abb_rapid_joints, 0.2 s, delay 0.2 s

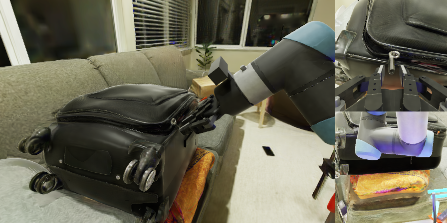R joints -199 -52 112 -195 -72 -25, 727 -33 362, 74 7 -67, 18 -98 10, 28. Camera 590 325 570, 43 -80 -40, -89 -46 -3
MoveAbsJ [-199.4,-51.8,111.7,-195.3,-72.0,-24.6], vmax, fine, tool0;
g_MoveTo 28.3;

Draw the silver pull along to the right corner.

MoveAbsJ [-199.1,-50.4,110.8,-195.4,-72.1,-24.4], vmax, fine, tool0;
g_MoveTo 28.4;
